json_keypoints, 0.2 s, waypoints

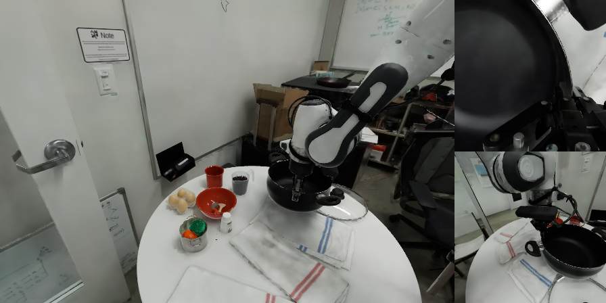R 621 -120 132, 0 -3 -100, -29 96 -3, 4. Camera 446 515 627, 53 -71 -46, -80 -61 1
{"arm": {"points": [621.4, -116.5, 252.0, 624.6, -131.2, 132.3, 617.9, -108.6, 131.7]}}

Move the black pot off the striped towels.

{"arm": {"points": [649.0, -154.7, 264.9, 654.1, -167.9, 145.3, 646.3, -149.5, 144.6]}}
